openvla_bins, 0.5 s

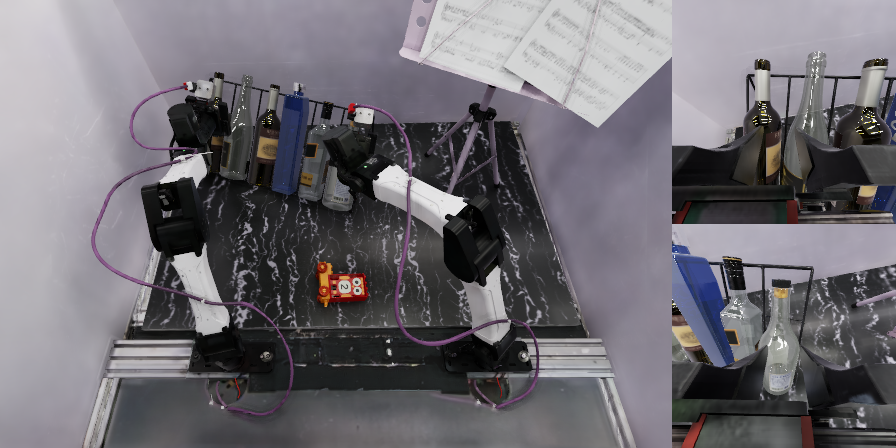R 41 -188 983, 8 -57 82, 99 16 1, 53. L -334 -318 1071, 16 -78 61, 98 19 -2, 50. Camera 944, -2 -51 -86

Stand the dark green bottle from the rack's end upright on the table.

126 124 134 128 129 129 158 122 119 138 130 125 128 146
